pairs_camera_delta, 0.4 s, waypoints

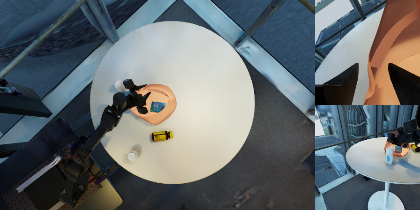R -53 -78 1093, 73 -54 42, 41 84 35, 40. Camera 1185, -1 -12 -99

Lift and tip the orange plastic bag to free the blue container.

position x=+8 y=-8 z=+10 rotation rx=+3.3 ry=+6.3 rz=+2.5 grip=-8
